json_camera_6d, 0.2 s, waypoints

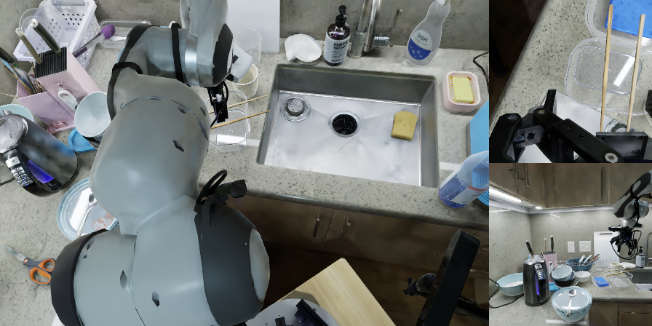R -72 -143 892, 0 45 89, -28 -86 43, 88. Camera 964, -11 -43 -89
{"arm": {"position": [-0.072, -0.143, 0.892], "rotation": [-0.959, 0.251, -0.128, -0.282, -0.858, 0.428], "gripper": 0.088}}

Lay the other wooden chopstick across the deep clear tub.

{"arm": {"position": [-0.066, -0.133, 0.884], "rotation": [-0.964, 0.250, -0.092, -0.265, -0.855, 0.446], "gripper": 0.088}}
